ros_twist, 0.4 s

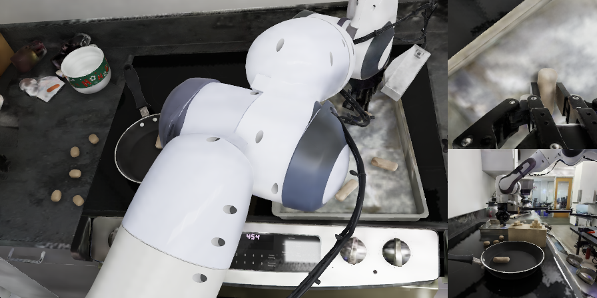R 705 -285 20, 0 0 -100, -87 50 0, 24. Camera -4 -208 872, 56 22 -80, 14 -98 -17

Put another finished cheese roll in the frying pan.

twist: {linear: {x: -0.001, y: 0.000, z: 0.003}, angular: {x: 0.02, y: 0.00, z: 0.00}}
gripper: {position: 0.000}
